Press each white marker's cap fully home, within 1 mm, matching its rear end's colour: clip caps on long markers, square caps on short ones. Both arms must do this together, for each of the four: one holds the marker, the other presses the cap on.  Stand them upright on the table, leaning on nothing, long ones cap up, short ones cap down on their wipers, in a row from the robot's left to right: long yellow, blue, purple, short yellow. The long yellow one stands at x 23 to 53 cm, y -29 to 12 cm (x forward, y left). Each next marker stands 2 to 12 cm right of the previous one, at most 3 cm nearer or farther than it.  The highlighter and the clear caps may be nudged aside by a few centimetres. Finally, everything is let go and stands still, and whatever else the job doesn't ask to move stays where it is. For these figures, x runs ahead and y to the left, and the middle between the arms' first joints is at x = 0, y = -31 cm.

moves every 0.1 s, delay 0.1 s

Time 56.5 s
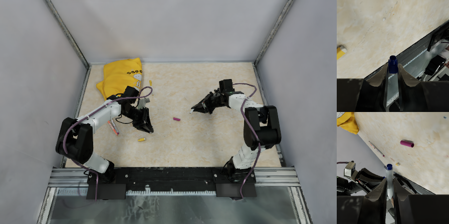C561 R521713372423561521542572446008 L473714343564577495577436496012

R433473488535457523493 L556474501500494475490
R437472492531466521493 L552477505501496480490
R441474491526474518493 L548480508502497484490
R455478493519484514493 L537483510502498488490
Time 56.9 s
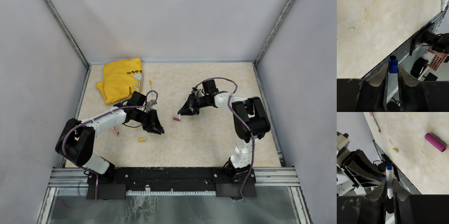C561 R503713366411546501545587480008 L487713342575566498566425501012

R466481498514491511493 L528489510500499491490
R480483503510495509493 L518488508500499493490
R489484505506497508493 L514486506501500494490
R493486503504498506493 L512483504502501494490
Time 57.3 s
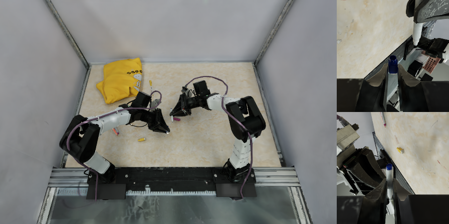C561 R494712364409541498541591493008 L492714343577563499563423504012

R494487502503498506493 L511483503503502494490
R494487501503498506493 L511483503503502494490
R494488501503497505493 L511483503503502494490
R495489499502497505493 L510484503502502494490
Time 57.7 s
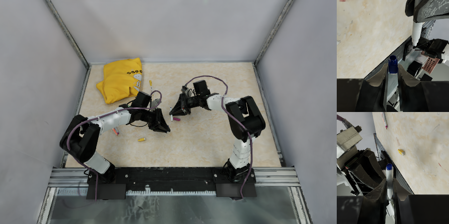C561 R493711365408540499540592494008 L493714344578563499563422503012

R496491498501497504493 L508487501501502495490
R497492499501498503493 L504492500500501497490
R498495500 L501497498
R499497501
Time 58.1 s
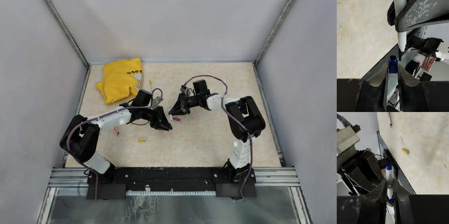C561 R493709365407537497537593496008 L495710345580559499559420501012

R499498502
R499498502
R500499502
hold
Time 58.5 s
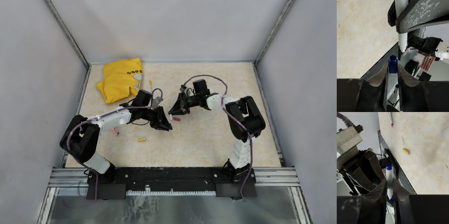C561 R492708365407536497536593496008 L495710344581559499559419502012

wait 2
L501495500
L503489501
L503489503
L502490506
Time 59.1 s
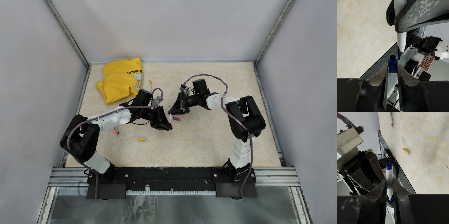C561 R492708365407536497536593497008 L496709344581559499559419501012

L500495507
L498499506
L498501505
L497502504
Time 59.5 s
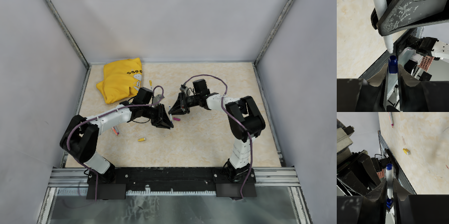C561 R492708365407536497536593497008 L497706346581558499558419500012

L497503503
L497504503
L497504503
L497504503
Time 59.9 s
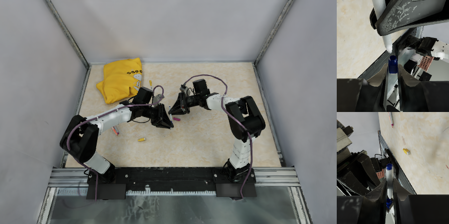C561 R492708365407536497536593497008 L497706346581558499558419500012

L498504502
L498504501
L499502502
L499501502
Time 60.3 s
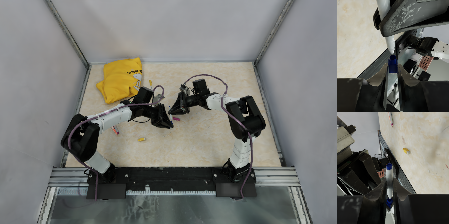C561 R492708365407536497536593496008 L497707346581559498559419502012

hold
hold
hold
hold
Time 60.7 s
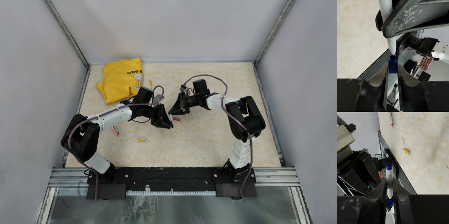C561 R492708365407536497536593496008 L497707346580559498559420502012

L500500501
L501500503
L501500504
L501500504
L500500503
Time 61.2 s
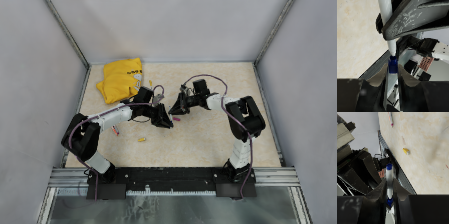C561 R492708365407536497536593496008 L497707347580559499559420501012

hold
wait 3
R497500497500499500493 L498499503500499500490
R494500494500498500493 L496499506500498500490
R494500494 L496499506
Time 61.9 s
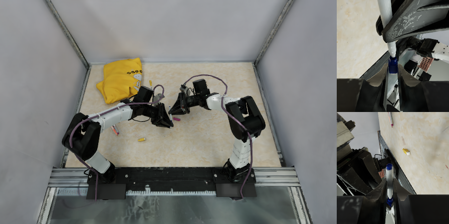C561 R492708365407536497536593497008 L497707347581559498559419501012

R495500494 L496500505
R497500494 L498500504
R498500495 L498500505
R498500495 L498500505
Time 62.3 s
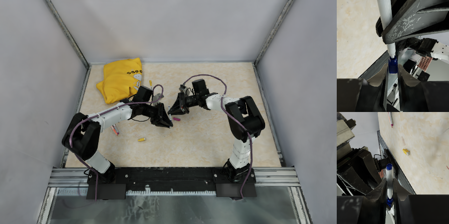C561 R491708365407537497537593497008 L496707347581559498559419502012

R498500495 L498500505
R498499484495495501493 L497497519507495500490
R498499472491492502493 L496494533512492500490
R498498462486489503493 L496492547517488500490
R499498452482487504493 L495488560521485500490
R500498443478484504493 L496485571526483501490
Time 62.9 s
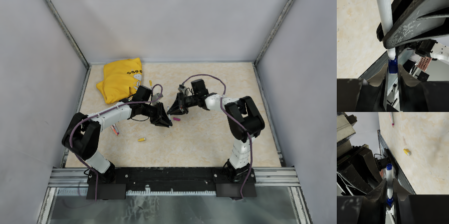C561 R490708364407536496536593499008 L496707348581559498559419503012

R500497432473481505493 L495482584531480501490
R501498432473481505493 L495482582531480500490
R501497432473481505493 L495482580532481500490
R501497432473481505493 L495482579532481500490
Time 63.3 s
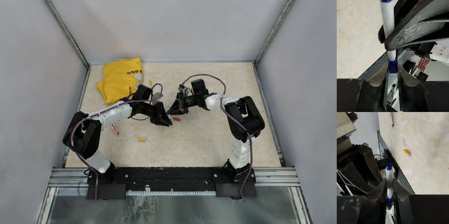C561 R490708364407536497536593499008 L495707349580559498559420505012

R501496433473481505493 L495481579532481500490
R501496433473481505493 L495481578532481500490
R501496434474481505493 L496480575532482500490
R501496434474481505493 L496480575532482500490
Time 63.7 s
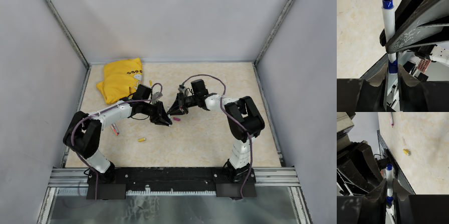C561 R490708364407536497536593499008 L495708350580560499560420505012

R501496434474481505493 L496480575532482500490
R501497452480486504493 L497486555524487499490
R501498470487491503493 L498491534516492499490
R500499488493496501493 L499496513509497499490
R499499505500500500493 L500501494502502499490
R499499504 L500501494502501499514
R499500502 L499502496503501499513
L497500495502501500520
L494499494502501500509
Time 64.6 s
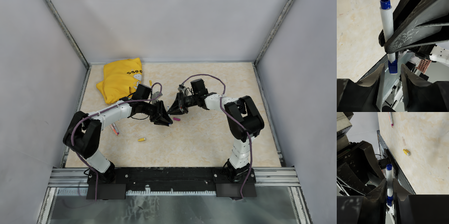C561 R490708364407537496537593498008 L495707351581559500559419504025

L488495494501501500506
L484491492
R499489503 L470486492499500502500
R499479505501500500493 L460480492498500503500
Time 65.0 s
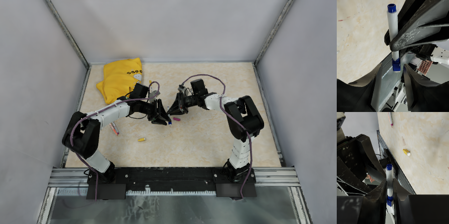C561 R490709365407537496537593497008 L491707353580560502560420503032

R499469514515502498493 L450481494497499508500
R499464521527504495493 L446482496495498512500
R500464528540507492493 L443489495493497516500
R499462536548509490493 L440498494491495520500
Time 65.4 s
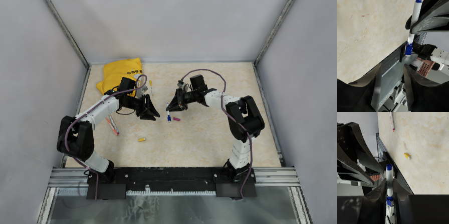C561 R489704368408539500539592507008 L477702358576565507565424508032

R499467542552512489493 L438506494490494524500
R500473548553514488493 L437512495488493526500
R500478553554517488493 L438517498487493527494
R501479556555518488493 L437522499486492527494
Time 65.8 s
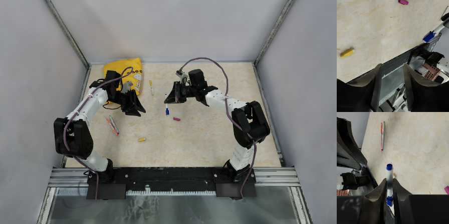C561 R487698377413544524550576541008 L458700363561578512576438518032

R503480559556521488493 L437525500486491528493
R505482559555523489493 L438525501486491528500
R506487561554526489493 L439525503487491528500
R506492563552528490493 L439526504487490528500
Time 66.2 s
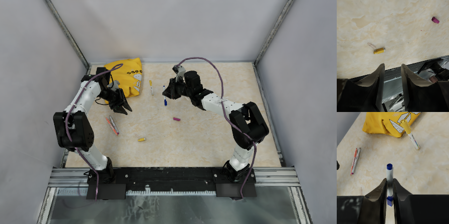C561 R485697390423536553564544563008 L440706368540591510585459532024

R507507562546529491493 L439529504487490528500
R510517558541530492493 L440530504488490527500
R513521547531524496493 L444533504489491525500
R514519538524519500493 L448536504490491523500
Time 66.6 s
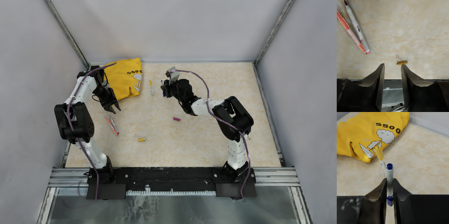C561 R482706406439520576579510561008 L422714373517598505588483544024

R513509526517513503493 L460536504492494517500
R511501519514509505493 L470535505495497512500
R510491515512507506493 L482527503498499507500
R509486512510506507493 L490520500499500505500
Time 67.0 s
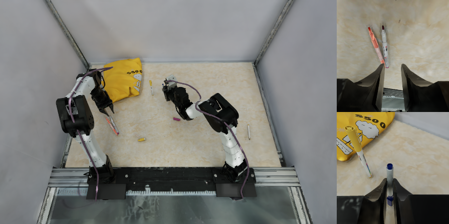C561 R483719412446514583583500555008 L410725375504600499587497550024

R509483510509506506493 L496513495498500504500
R509482509507506506493 L499511491496501503500
R509483509506506505493 L500510489495501503500
R510485509505505504493 L501509488495501503500
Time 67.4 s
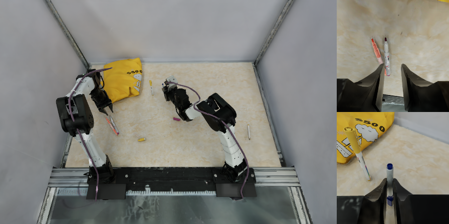C561 R483719412446510583584500555008 L408727378502600503586497550024

R509486508505505504493 L501509487495500503500
R509486508505505504493 L501509487494500502500
R507487506504504504493 L501507489495500502500
R506491505503503503493 L501503494497500501500
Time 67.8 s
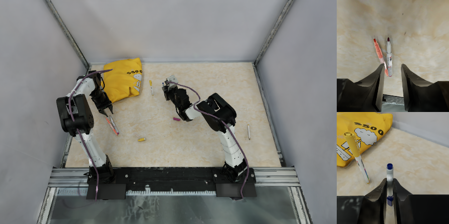C561 R483717413447507584585500553008 L408729376501600500587499550024

R505495503502502502493 L501501495
R504498502 L502500496
R503501501 L502500497
R501503500 L502500497
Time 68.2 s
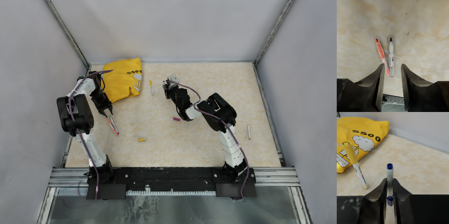C561 R485714414449503586586500551008 L407729375500600499587501550024

R500504499 L502500498
R500504499 L502500498
R500504499 L502500499
R500504499
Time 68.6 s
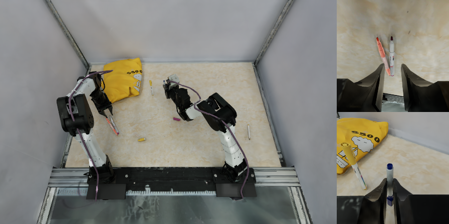C561 R485714415449503586586500551008 L407729375500600498587501550024

R499504499
R499504499 L501499501
R499504499 L502499501
R500503499
R500502499
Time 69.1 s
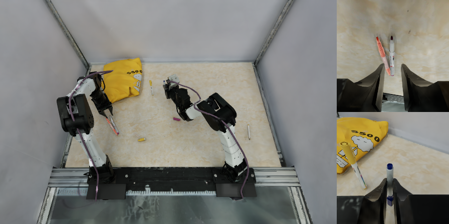C561 R485715415449503586586500551008 L408730374500600498587501550024

R500502499
R500502499
R500502499
R500502499
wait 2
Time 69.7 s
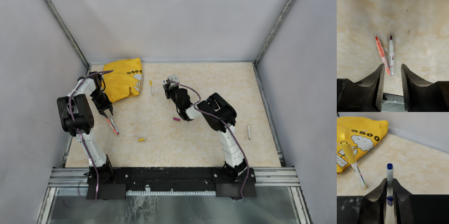C561 R485715415449504586586500551008 L408730375500600498587501550024

hold
R500504499
R500507499
R500510499
R500512499
R501510499
R501507499
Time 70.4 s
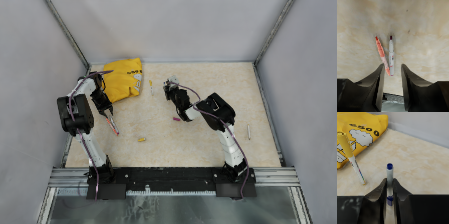C561 R485719414449506586586500551008 L408730375500600498587501550024

R500503499503500502493
R500501500503500502493
R501501500
hold
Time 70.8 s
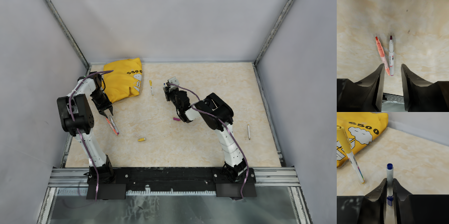C561 R485721414449505586586500551008 L408730375500600498587501550024

hold
R501502499
hold
hold
